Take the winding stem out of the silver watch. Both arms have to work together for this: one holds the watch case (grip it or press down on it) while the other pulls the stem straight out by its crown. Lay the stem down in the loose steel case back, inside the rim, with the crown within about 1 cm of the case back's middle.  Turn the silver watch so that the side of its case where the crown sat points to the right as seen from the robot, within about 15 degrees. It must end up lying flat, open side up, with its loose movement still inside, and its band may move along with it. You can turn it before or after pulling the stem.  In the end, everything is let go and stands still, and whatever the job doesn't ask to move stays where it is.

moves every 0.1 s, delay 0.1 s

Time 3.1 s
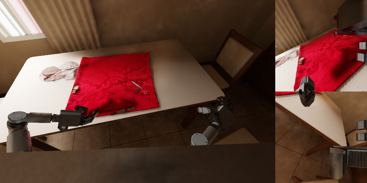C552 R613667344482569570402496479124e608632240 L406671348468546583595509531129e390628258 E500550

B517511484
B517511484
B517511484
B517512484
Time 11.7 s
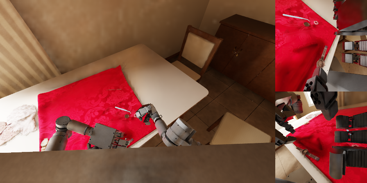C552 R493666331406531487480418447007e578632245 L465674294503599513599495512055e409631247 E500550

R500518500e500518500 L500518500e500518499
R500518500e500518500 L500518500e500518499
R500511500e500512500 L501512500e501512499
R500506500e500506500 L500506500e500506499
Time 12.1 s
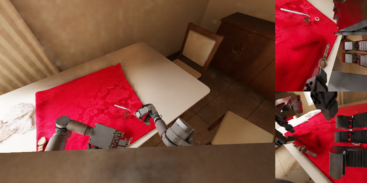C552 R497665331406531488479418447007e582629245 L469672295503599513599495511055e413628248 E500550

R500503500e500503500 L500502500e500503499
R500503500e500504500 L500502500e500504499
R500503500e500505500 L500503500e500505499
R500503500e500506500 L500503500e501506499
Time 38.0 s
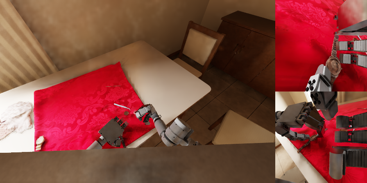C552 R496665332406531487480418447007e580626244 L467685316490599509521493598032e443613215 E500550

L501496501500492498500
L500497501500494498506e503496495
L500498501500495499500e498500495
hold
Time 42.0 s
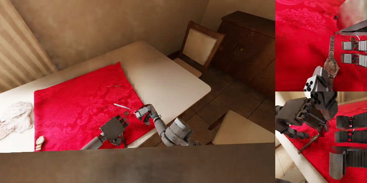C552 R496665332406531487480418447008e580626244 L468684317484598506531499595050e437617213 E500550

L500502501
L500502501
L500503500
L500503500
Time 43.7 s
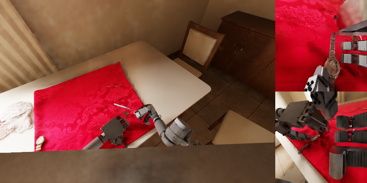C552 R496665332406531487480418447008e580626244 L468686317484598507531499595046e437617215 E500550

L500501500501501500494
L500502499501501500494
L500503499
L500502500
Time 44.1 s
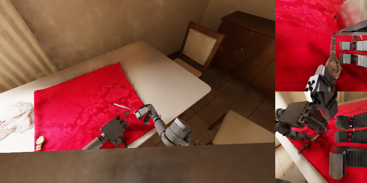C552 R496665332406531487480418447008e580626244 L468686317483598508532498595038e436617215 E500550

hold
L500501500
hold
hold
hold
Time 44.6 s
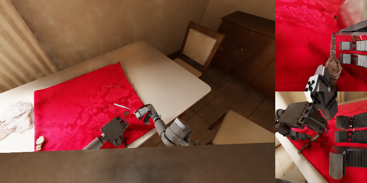C552 R496665332406531487480418447008e580626244 L468686317483598508532498595038e436617215 E500550

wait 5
L500501500500500500495
L500501500500500500495
hold
hold
L500502500
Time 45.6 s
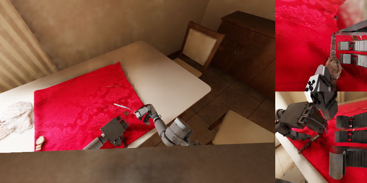C552 R496665332406531487480418447008e580626244 L468686317484598508532498595035e436617215 E500550

L500502500
hold
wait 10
L500502500500500500495
L500502500500500500495
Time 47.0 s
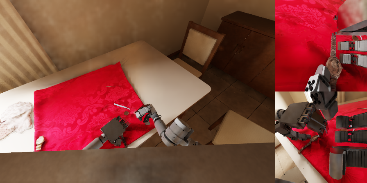C552 R496665332406531487480418447008e580626244 L468687317484598508532498595033e436617215 E500550

hold
hold
hold
hold
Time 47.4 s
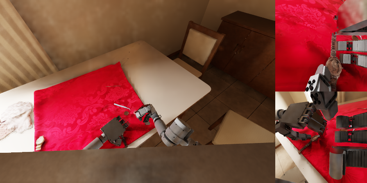C552 R496665332406531487480418447008e580626244 L468687317485598508532498595031e437617215 E500550

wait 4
L499499500500498500500
L499497501500496500500
L500497500499494500500
L500497501499494500500
L500498501500495500500
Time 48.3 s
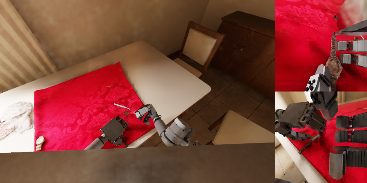C552 R496665332406531487480418447008e580626244 L468686317483598505525499597030e440615214 E500550

L500499500500496500500
hold
hold
hold
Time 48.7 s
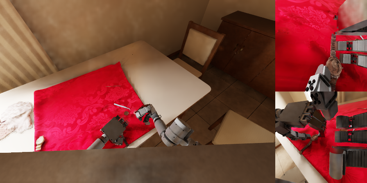C552 R496665332406531487480418447008e580626244 L467686317483598505521499598030e442614213 E500550

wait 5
L500499500502500498500
L500498500503500496500
L500496500503500494500
L498495501505500492500
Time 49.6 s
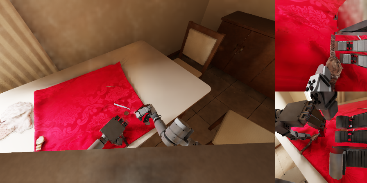C552 R496665332406531487480418447008e580626244 L468685317488599508521495598030e441614214 E500550

L498495501506500492500
L498494501505500492500
L498494501505500492500
L498495501505499492500
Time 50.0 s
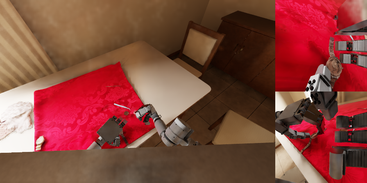C552 R496665332406531487480418447008e580626244 L467682317500599515520485597030e438616215 E500550

L498496501504499494500
L498497501503500496500
L499498500
hold
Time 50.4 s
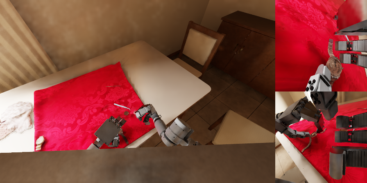C552 R496665332406531487480418447008e580626244 L467681318506598519519480596030e436618216 E500550

hold
hold
hold
hold
hold
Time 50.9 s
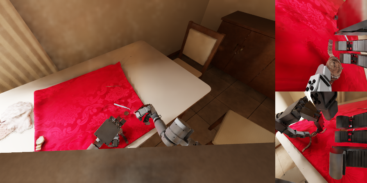C552 R496665332406531487480418447008e579626244 L467681318506598520519479596030e436618216 E500550

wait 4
L499498500
L499496501501500499500
R496501499 L500493501502500497500
R492503497 L500490501503500496500
R489504495 L499491501503500496500
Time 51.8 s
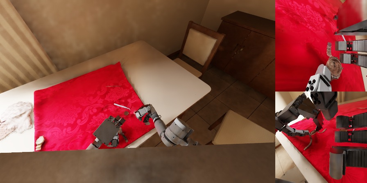C552 R495666332406532488479418447008e578625244 L467678318509597523518476595030e436618216 E500550

R488504495 L499494500502500497500
R487504494 L500494500501500498500
R491502496 L500496500
R492502497 L500496500501500498500
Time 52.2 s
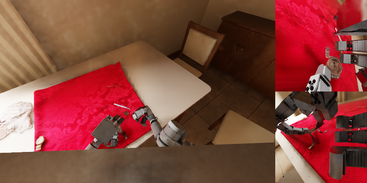C552 R491667330406532488479418447008e575624243 L466676318512596525517473595030e436618216 E500550

R490504496 L500495500
R489504495500500501500 L500495501502500498500
R491503496 L500497500
R492502497 L499498500
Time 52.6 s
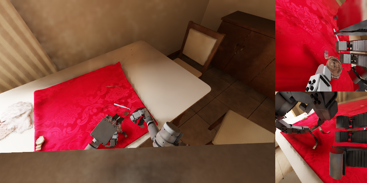C552 R487668328406531488479417447008e572623243 L466674318515595526516471594030e435618216 E500550

R492502497 L499499500500500499500
R493502497 L500499500
R493502497
R494502497e499500505 L500499500
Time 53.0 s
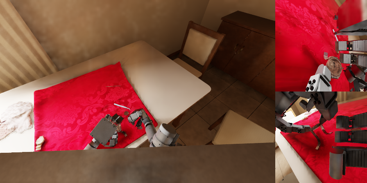C552 R484669326406531488480417447008e571623243 L466673318515595527516471594030e435618216 E500550

R495502498e500500506 L500499500501500499500
R497502499
R497501499
R496501499
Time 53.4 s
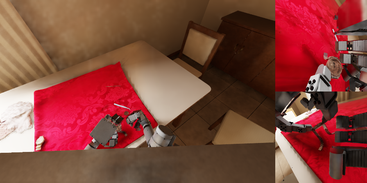C552 R482670325406531487480417448008e570622244 L466673318517595527516470594030e435618216 E500550

R496501498
R497501498
R497501499
R497501499
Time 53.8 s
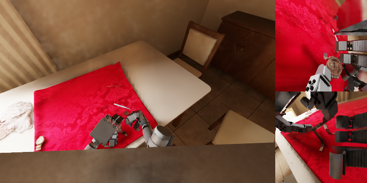C552 R480671324406531488480417448008e569622244 L466673318517595527516470594030e435618216 E500550

R497501499
R498501499
R498501499
R498501499
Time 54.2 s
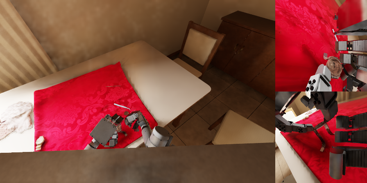C552 R479671324406531488480417447008e568621244 L466673318517595527516470594030e435618216 E500550

R498501499
R498501500
R498500500
R498500499
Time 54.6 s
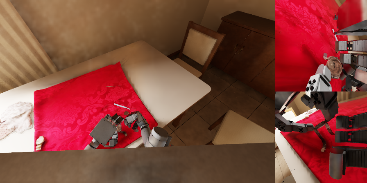C552 R479671323406531487480417448008e567621244 L466673318517595527516470594030e435618216 E500550

R498501499
R497501499e501500505
R497501499
hold
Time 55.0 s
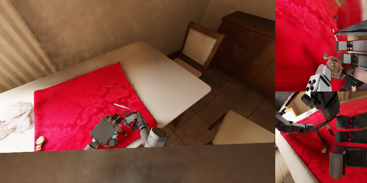C552 R477671323406530488480417447008e567621245 L466673318517595527516470594030e435618216 E500550

hold
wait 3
R500501499
R500502499
R500502499
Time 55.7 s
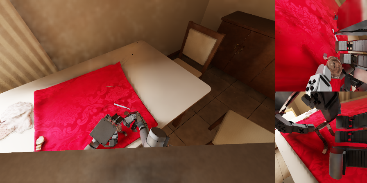C552 R477671323406530488480417447008e567621245 L466673318517595527516470594030e435618216 E500550

R499503499
R499503499
R500502499
R500502499
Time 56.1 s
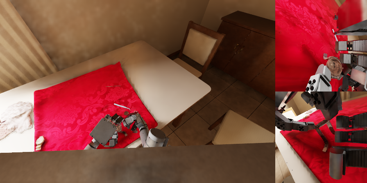C552 R477673322406531488480417448008e567621245 L466673318517595527516470594030e435618216 E500550

R499502499
R498501499
R498501499
R498501499
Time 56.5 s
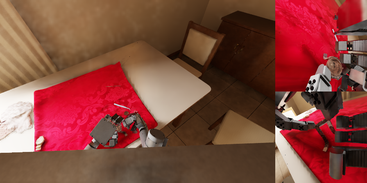C552 R477673322406531488480417448008e566620246 L466673318517595527516470594030e435618216 E500550

R498501499
R498502498
R498502498
hold
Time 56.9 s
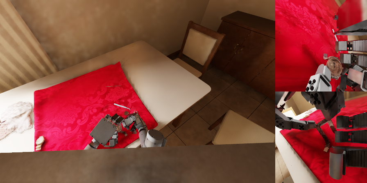C552 R476674321406531488480417448008e566620246 L466673318517595527516470594030e435618216 E500550

R499501499
R498501499
R498501499
R498501499
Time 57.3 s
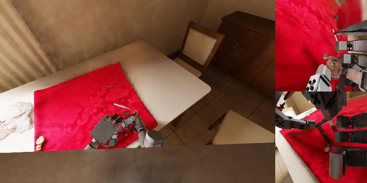C552 R475674321406531488480417448008e565620246 L466673318517595527516470594030e435618216 E500550

R498501499
R498501499
R498501499
R498501499
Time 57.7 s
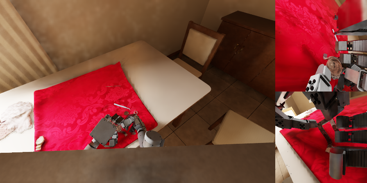C552 R474674320406531487480417448008e564619246 L466673318517595527516470594030e435618216 E500550

hold
hold
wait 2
R499500500
R498499500
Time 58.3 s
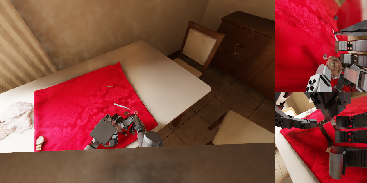C552 R474675320406531487480417448008e564619246 L466673318517595527516470594030e435618216 E500550

R498499500
R498500500
R498501499
R498501499
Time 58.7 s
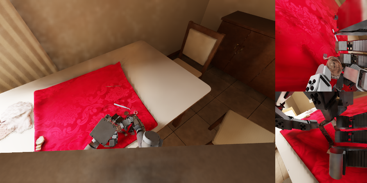C552 R473674320406530487480417448008e563619246 L466673318517595527516470594030e435618216 E500550

hold
R499501499
R499501499
hold
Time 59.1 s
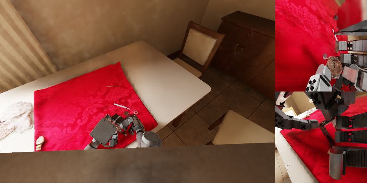C552 R473675320406531487480417448008e563619246 L466673318517595527516470594030e435618216 E500550

hold
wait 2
R499500500
R498501499
hold
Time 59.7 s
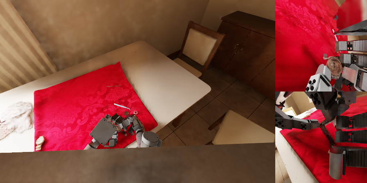C552 R472675319406531487480417448008e563618246 L466673318516595528516470594030e435618216 E500550

hold
hold
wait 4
R499500500
hold
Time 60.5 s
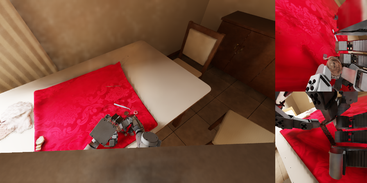C552 R472675319406531487480417448008e562618246 L466673318516595528516470594030e435618216 E500550

hold
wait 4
R501500500
R502500501
hold
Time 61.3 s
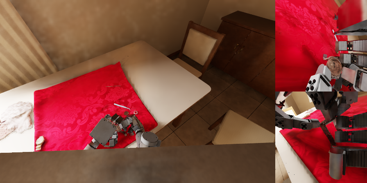C552 R472675319406531487480417447008e563618246 L466673318516595528516470594030e435618216 E500550

R501500500501499501500
R500499500501497503500
R500500500501496504500
R500500500501495504500
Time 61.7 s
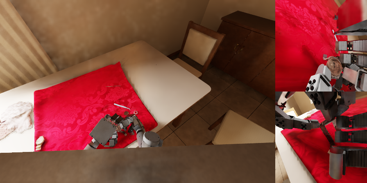C552 R472674320405527485485417446008e565620247 L466673318516595528516470594030e435618216 E500550

R500501500500495504500
R501501500500496504500
R500501499
hold
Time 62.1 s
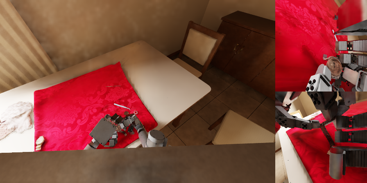C552 R472674320405523479492417445008e569621248 L466673318516595528516470594030e435618216 E500550

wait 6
R499500500
R498500501
R498501500
hold
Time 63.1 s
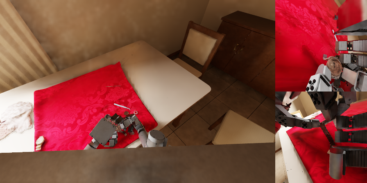C552 R472675320405523479492417445008e569621248 L466673318516595528516470594030e435618216 E500550

R499501500
R499501500
hold
hold
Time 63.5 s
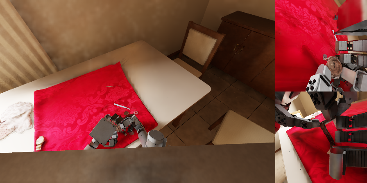C552 R472675320405523479492417445008e568621248 L466673318516595528516470594030e435618216 E500550

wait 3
R500499500
hold
hold
R500500500
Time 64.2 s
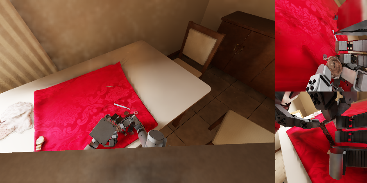C552 R471675320405523479492417445008e568621248 L466673318516595528516470594030e435618216 E500550

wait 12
R499500500
hold
R499500500
R498500499
hold
hold
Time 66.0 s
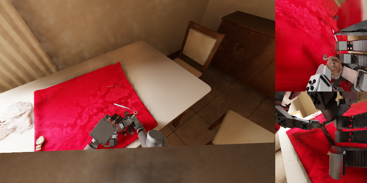C552 R471674320405523480492417445008e568621248 L466673318516595528516470594030e435618216 E500550

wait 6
R500501500
R500502500
hold
hold
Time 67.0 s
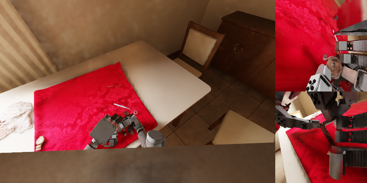C552 R471675320405523480492417445008e568621248 L466673318516595528516470594030e435618216 E500550

hold
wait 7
R500501500500500500491
R500501499500500500491
hold
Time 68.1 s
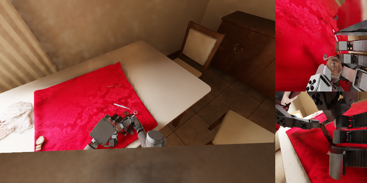C552 R471675320405523480492417445000e567621248 L466673318517595527516470594030e435618216 E500550

hold
hold
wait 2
R501499501
R502499502
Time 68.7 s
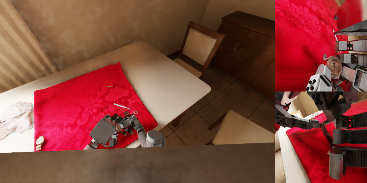C552 R471675320405523479492417445000e568621248 L466673318517595527516470594030e435618216 E500550

R502499502
R503499501
R504498502
R504498503
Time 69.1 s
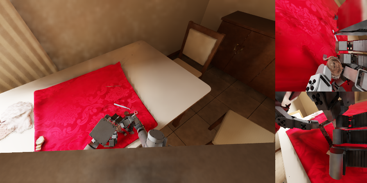C552 R472674321405523480492417445000e568621248 L466673318516595528516470594030e435618216 E500550

R502499502
R502499501
R503499501
R504499502
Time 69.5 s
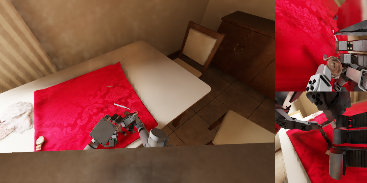C552 R473673321405523479492417445000e570622248 L466673318516595528516470594030e435618216 E500550

R503499502
hold
R502499501
R502499501
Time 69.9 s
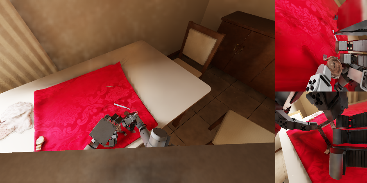C552 R474673322405523479492417445000e570622248 L466673318516595528516470594030e435618216 E500550

R502499501
R502500501
R502500501
R502499502
